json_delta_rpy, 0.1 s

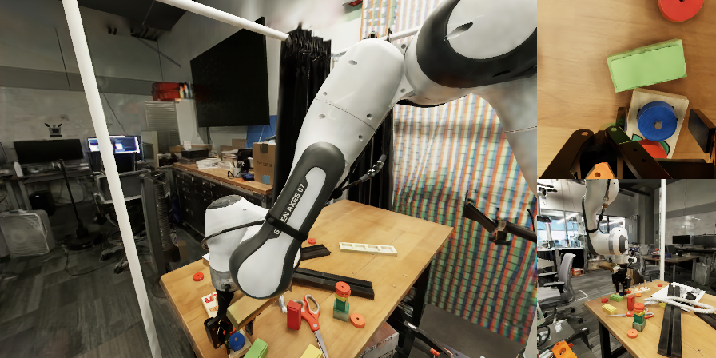R 473 275 28, -3 -1 -100, -4 100 -1, 57. Camera 114 478 511, 73 -64 -24, -66 -75 -3

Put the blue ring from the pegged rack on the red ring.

{"arm": {"position": {"x": -0.1, "y": 0.6, "z": 0.1}}}
